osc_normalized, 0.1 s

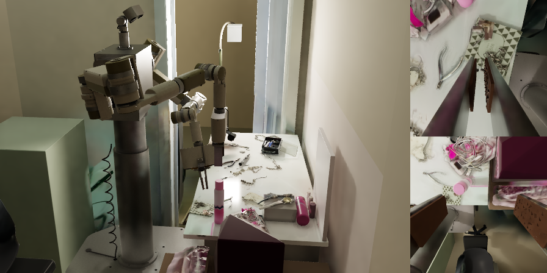R 423 -359 293, 1 0 -100, 0 -100 0, 83. L 352 -170 84, 20 -33 -92, -98 -14 -16, 9. Camera 523 -1775 890, -10 93 -34, 99 11 0

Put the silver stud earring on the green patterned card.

[0.000, 0.000, 0.000, 0.000, 0.000, 0.000, -0.99, -0.049, -0.101, -0.073, -0.040, -0.006, 0.038, 0.85]
